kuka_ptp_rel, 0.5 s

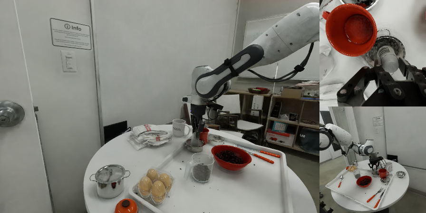R joints -6 64 0 -65 0 129 -54, 751 -83 90, -1 0 -100, -75 66 0, 36. Camera 422 612 424, 62 -74 -24, -76 -64 3

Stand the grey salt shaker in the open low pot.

PTP_REL {A1 -0.03, A2 1.75, A3 0.02, A4 1.28, A5 0.00, A6 0.50, A7 -0.05}
GRIP(0.4)
